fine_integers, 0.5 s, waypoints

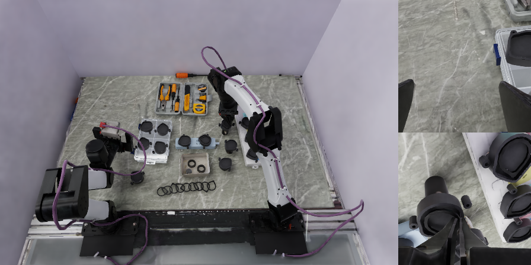R 402 -159 89, 9 -28 -95, -27 -93 25, 4. L 344 301 89, 97 -14 -18, -16 -98 -7, 88. Camera -185 -1 953, 52 -2 -85, -2 -100 1
40206,-15872,8862,28365,-3756,1816,358,34365,30073,8927,23653,-2641,19812,8840

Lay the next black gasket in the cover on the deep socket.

40311,-15843,8953,28395,-3673,1868,1604,34365,30083,8932,23644,-2645,19829,8840
